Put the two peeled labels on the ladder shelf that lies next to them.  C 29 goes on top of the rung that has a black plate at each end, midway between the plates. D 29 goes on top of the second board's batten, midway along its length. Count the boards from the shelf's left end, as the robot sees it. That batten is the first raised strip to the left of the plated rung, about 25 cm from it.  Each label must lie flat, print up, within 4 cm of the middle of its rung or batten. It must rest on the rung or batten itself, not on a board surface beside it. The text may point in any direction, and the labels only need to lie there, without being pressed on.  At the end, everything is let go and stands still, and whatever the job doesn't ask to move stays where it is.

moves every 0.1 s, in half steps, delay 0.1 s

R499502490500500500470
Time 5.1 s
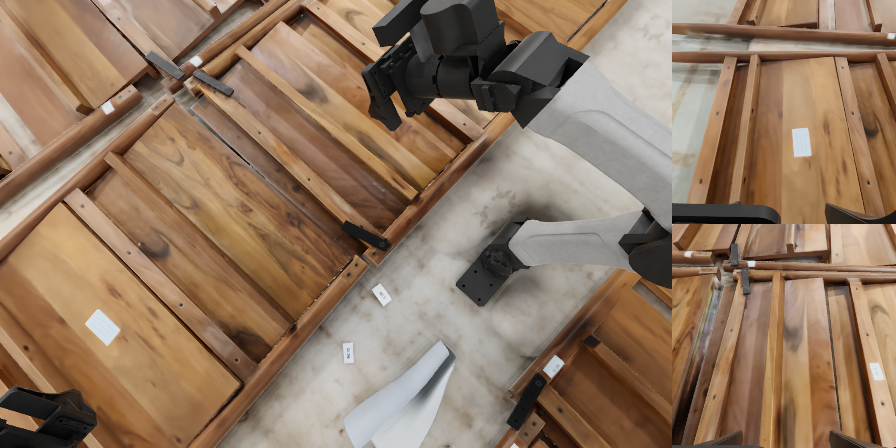C574 R523631343445566552569500573074 L407631224443564551568502574073

R501504480500500500470
R502516436497502497483
R507530400495504494505
R512552363488508489500
R523566351484514485500
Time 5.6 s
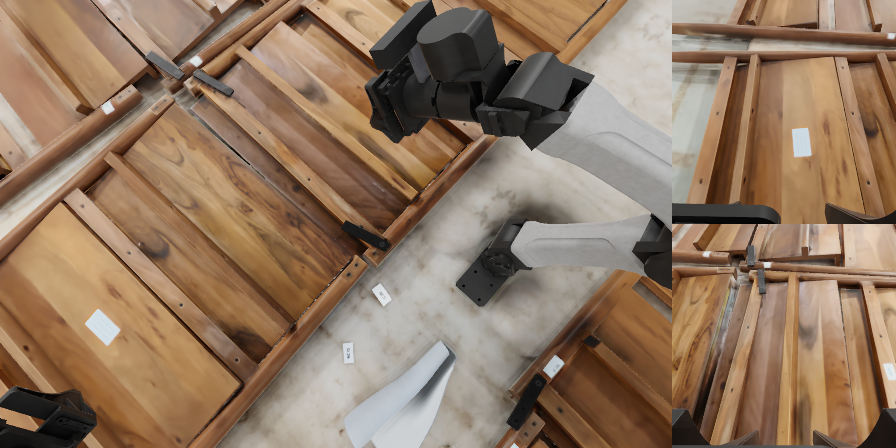C574 R520631332442564550565500576044 L407631224443564551568502574073

R533580350480522478500
R540586355478530472500
R544592362475536469500
R546596368475538466500
R543606374472540463500
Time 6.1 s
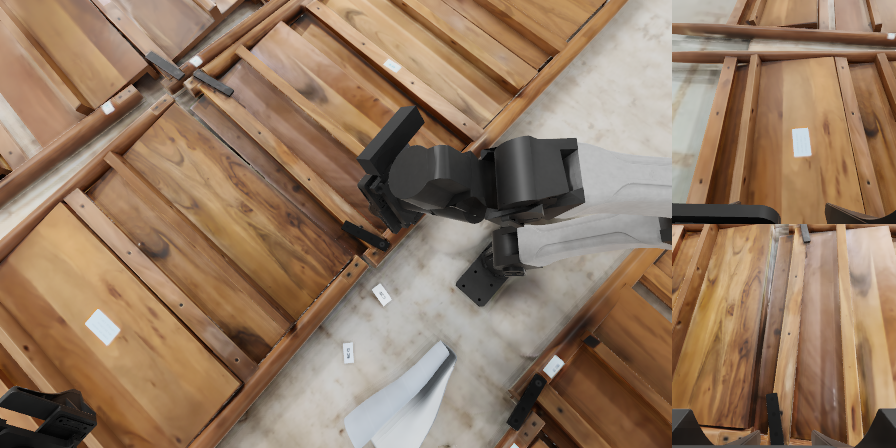C574 R520641298447575541564504577043 L407631224443564551568502574073

R541608375472542463500
R537612385471542467500
R532616391469542468500
R528618414472536474500
R525622429473530476500
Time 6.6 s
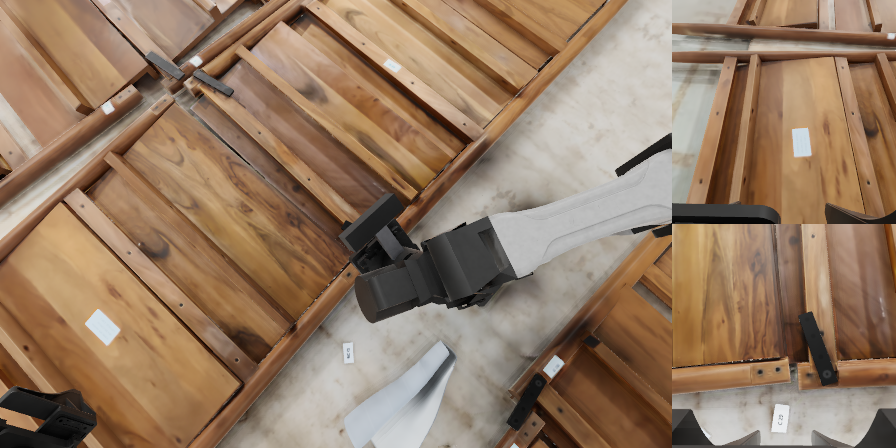C574 R524660272470589533576501565043 L407631224443564551568502574073

R518602454480522486500
R508582466486514494500
R500552479492508499500
R498536486494506500500
R502524490
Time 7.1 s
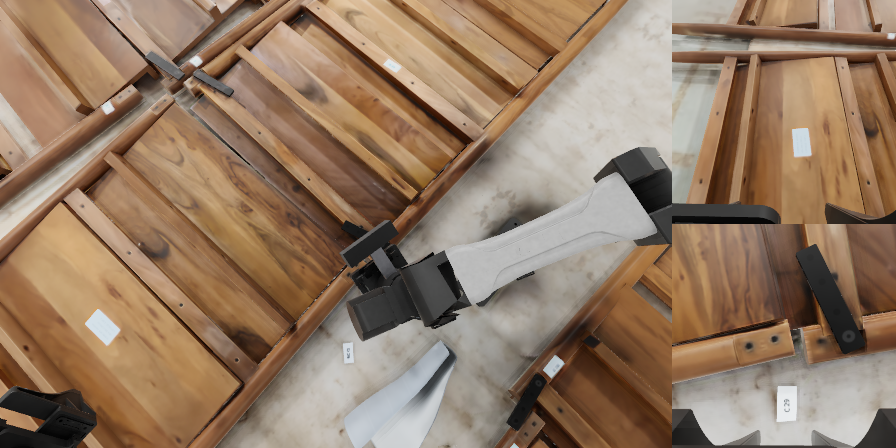C574 R526675265480594528582501557043 L407631224443564551568502574073

R509522495
R513522499500502494500
R516522500501502492500
R517520501501502492500
R517520501501502492500
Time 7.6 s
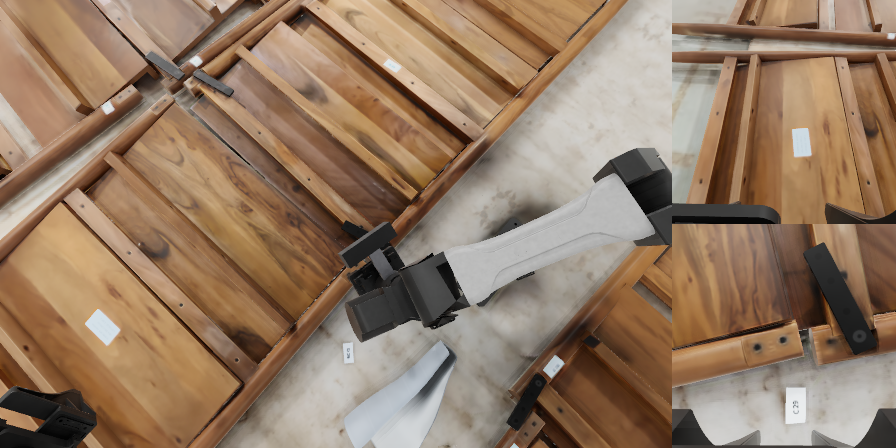C574 R524675264478594527582504556043 L407631224443564551568502574073

R516518500500502494500
R510510499
R504504499
hold
hold
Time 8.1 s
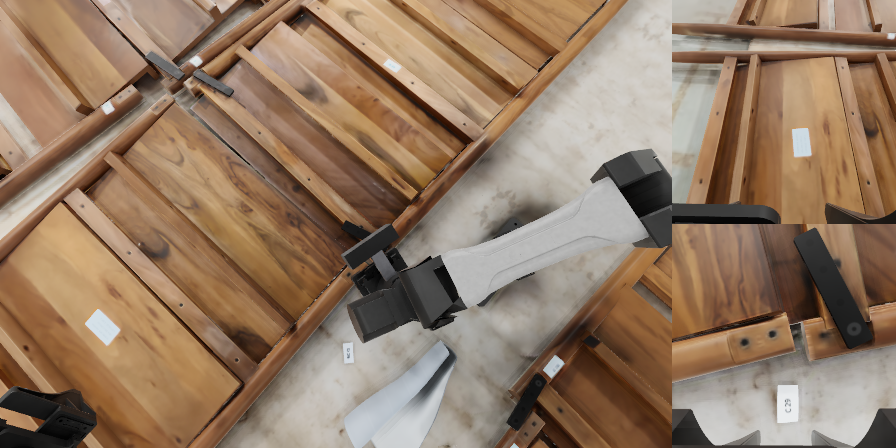C574 R527678264481594527583501556043 L407631224443564551568502574073

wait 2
R498504504
R494508508
R494508508
R494510508
R492512512
R494512514
